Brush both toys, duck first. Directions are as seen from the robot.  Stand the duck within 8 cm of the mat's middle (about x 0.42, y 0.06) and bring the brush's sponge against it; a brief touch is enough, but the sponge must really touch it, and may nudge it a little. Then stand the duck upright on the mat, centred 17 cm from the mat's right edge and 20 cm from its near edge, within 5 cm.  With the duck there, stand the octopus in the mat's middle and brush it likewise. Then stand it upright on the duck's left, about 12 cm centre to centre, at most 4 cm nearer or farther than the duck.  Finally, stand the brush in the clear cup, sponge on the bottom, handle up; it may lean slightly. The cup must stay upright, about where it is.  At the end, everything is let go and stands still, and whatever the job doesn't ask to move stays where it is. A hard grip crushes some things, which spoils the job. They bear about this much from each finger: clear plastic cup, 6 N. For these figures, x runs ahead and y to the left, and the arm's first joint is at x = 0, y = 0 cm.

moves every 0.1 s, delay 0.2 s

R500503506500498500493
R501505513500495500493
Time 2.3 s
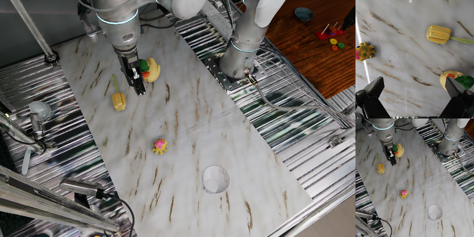C563 R464679368500600499551500414094e555528428

R502512531500486500494
R503517545500477500500
R505524560501465499500
R506528566502455499500
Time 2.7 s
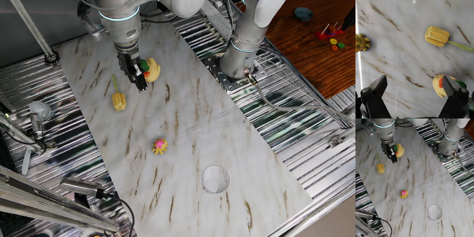C563 R464682376499600498569500428088e556528430

R507529568502457499500
R508528567501458499500
R508524558501469499500
R508520548501481499500
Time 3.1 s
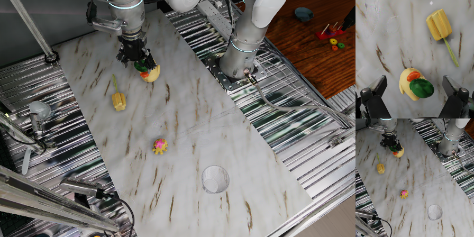C563 R464691400499600499600501492088e556527432

R506514532501489499500
R504510522501496499500
R502505510
R501502504
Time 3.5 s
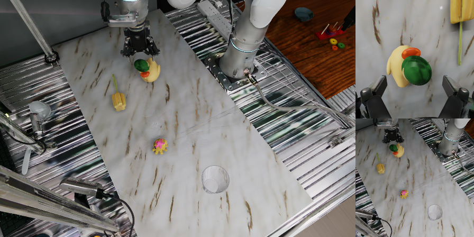C563 R465697414500600500599500511088e555528434

hold
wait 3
R500506501
R500511501
R503521502
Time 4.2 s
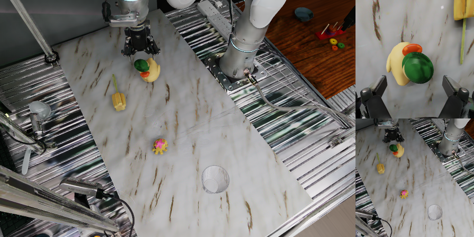C563 R465698414499600500599501511088e552528433

R504528502
R506525502
R506518502
R502507500500500499460
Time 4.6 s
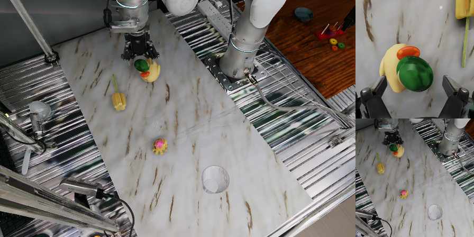C563 R465706415500600500599500511088e547529431

R501500499500500500460
R500496499500500500460
R499495499500500500460
R500496499500500500460
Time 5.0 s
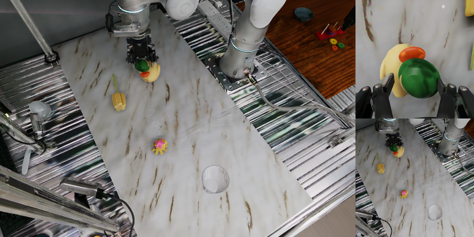C563 R466707415500600500599500511049e545530431

R500496498500500500460
R500497498500500500460
R499498498499500501460
R499498498
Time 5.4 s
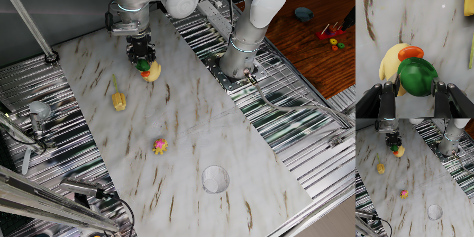C563 R466706415501600501599499511046e546530431

hold
hold
hold
hold
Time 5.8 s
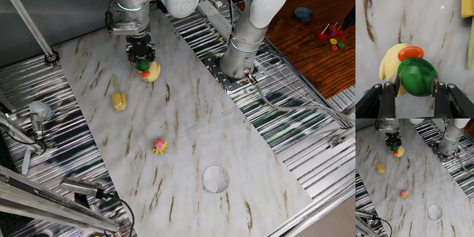C563 R466706415500600500599500511046e547529431

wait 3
R500494499
R500488498
R501483483500499500490
R501480468500498500490
R504484447500491501490
R506490435499486502490
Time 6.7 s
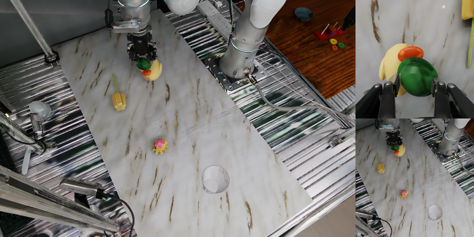C563 R468700408501600500599499512046e551529431

R511497431500482501490
R512500432500481500490
R512500432500482500490
R510499432500483500490
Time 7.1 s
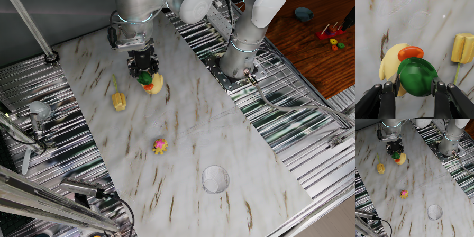C563 R472699386500600500595500532046e551529429

R509503438500488500490
R508506445499493500490
R505514467499496500490
R502519484
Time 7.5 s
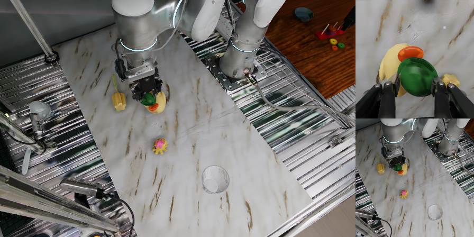C563 R476700363500600500588500547046e545530423

R502518498
R503515502
R501508501501500500540
R501503500501500500540
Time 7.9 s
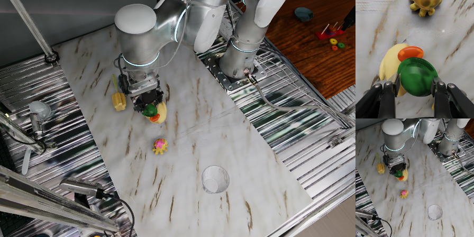C563 R476706359500600499588500548046e540532418

R500501500500500500540
R500500500500500500533
R500500500500500500518
R500500500500500500505
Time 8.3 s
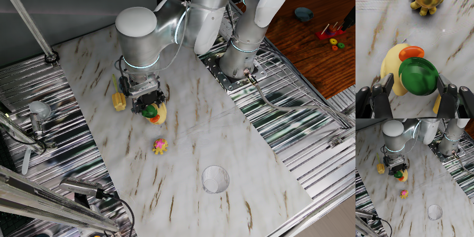C563 R476707359500600500588500548083e540533418

hold
hold
R500494500
R500487500
R488474506500500500460
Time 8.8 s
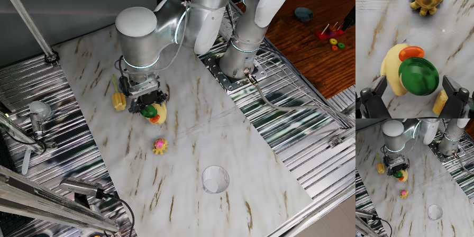C563 R477706360500600500588499548088e541532419

R477466513500501500460
R457476525499505502460
R446491535498507502472
R445506547499510501489
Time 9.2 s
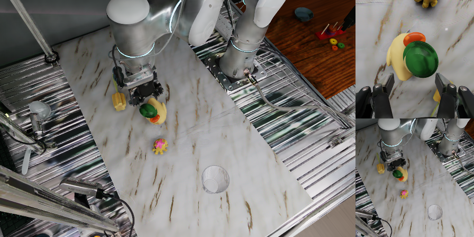C563 R470697365500600501588499548051e543531422

R445511549500511500492
R447511546500509500500
R446510544500509500500
R455513536500507501500
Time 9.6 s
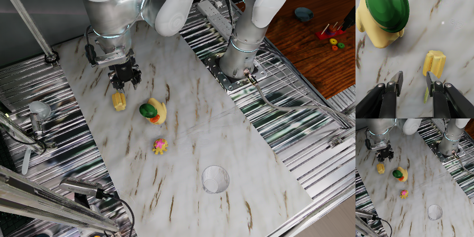C563 R448701385501600500593499536039e534535423

R463515529500504501500
R480515516
R489513507
R495507501
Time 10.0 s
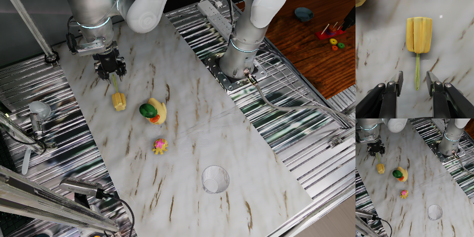C563 R436707395500600500595500531039e526538423

R498503500
R497500500
R497499500
R497499500
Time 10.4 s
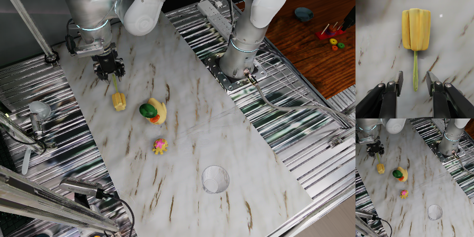C563 R436708395500600500595500531039e524540423

R497499500
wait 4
R500507500
R500515500
R503527502
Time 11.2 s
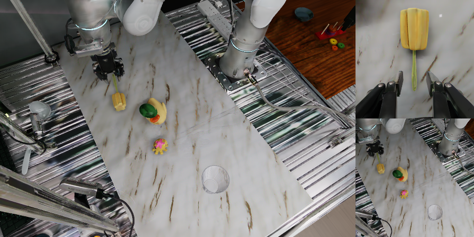C563 R434709394499600500595501532039e522541422

R505536502
R507532501
R507524501
R503510500500501499460
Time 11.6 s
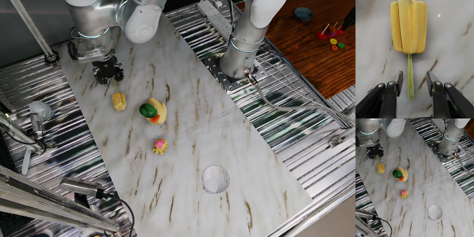C563 R435720395500600500595500531039e517544420

R503504499500501499460
R501500498500500500462
R501500498500500500480
hold
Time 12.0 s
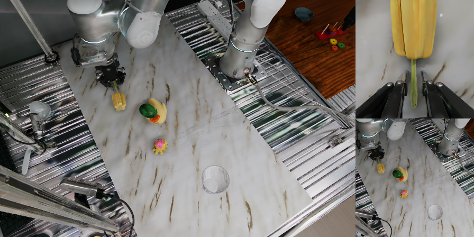C563 R435722395500600500595500531003e515546419

R502500499
R502495499
R501491499
R500483498
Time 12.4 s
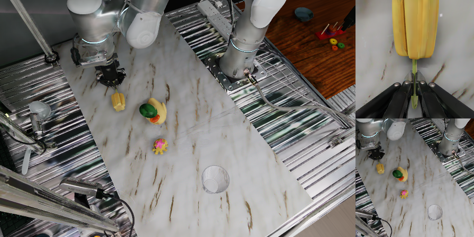C563 R436721395500600500595500531001e516545419

R499478499
R497480499
R496485499
R499493499
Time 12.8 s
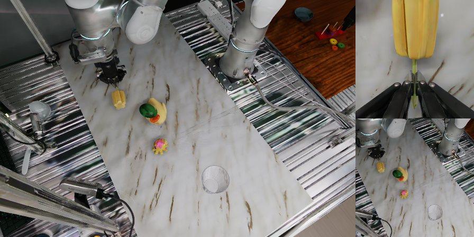C563 R436714395500600501595499531001e519543421

R499497500
hold
hold
hold
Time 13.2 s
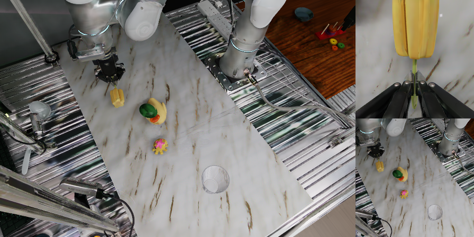C563 R436713395500600500595500531001e521541422

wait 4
R500493499
R500487499
R499470498
R500457498
R512449488499505502499
R526448480499509502499
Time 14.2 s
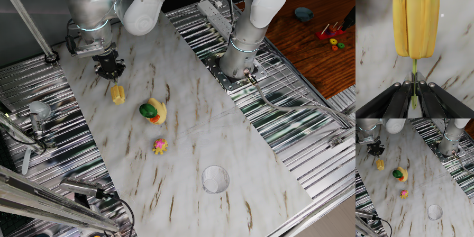C563 R438701395501600501596499529001e530537425

R547468472500518501499
R558487467500527500499
R568501469500534498499
R568503471501539499500
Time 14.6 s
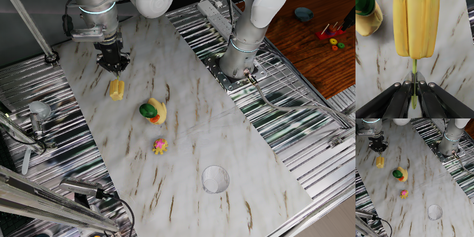C563 R451689386499600499600501500001e544531428

R565502472501542499500
R565502471500543499500
R563501472501545500500
R564501472501545500500
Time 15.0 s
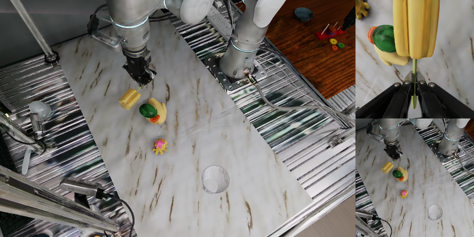C563 R478689372500600499570499429001e558527431

R565501470500542500500
R564501471500541499500
R564502471501537499500
R563503470501532500500
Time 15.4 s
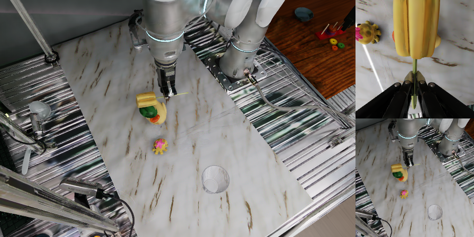C563 R499689362500600499514499401000e566526434

R560517471500523500500
R556531474500515500500
R541550490502506499500
R529561499503498499500
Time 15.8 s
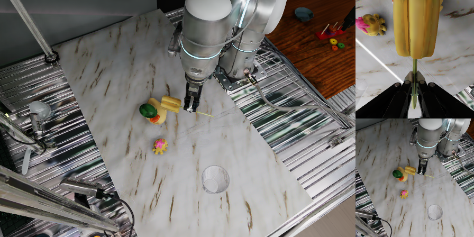C563 R520693348499600497472497404000e565527431

R517560510504499498500
R510553515504499498500
R503536514503500498500
R502524512
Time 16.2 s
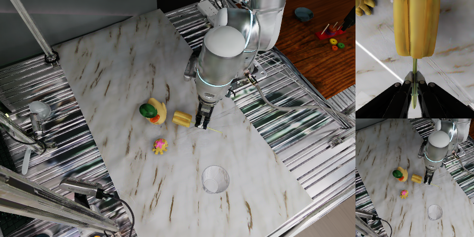C563 R527713345499600498474498404000e552530416

R501511506
R501504503
R501502502
R501501501
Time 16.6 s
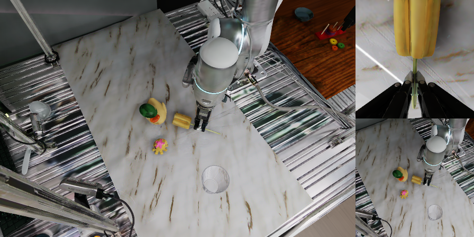C563 R527718348500600500473500404000e548532409

R501501501
R502501501
R501501501
hold
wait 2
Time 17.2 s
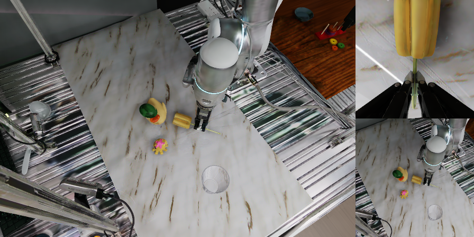C563 R527719348500600500474500403000e547532409

hold
R496500502
R491500503
R485500505
R481500506
R482499505
R484499504
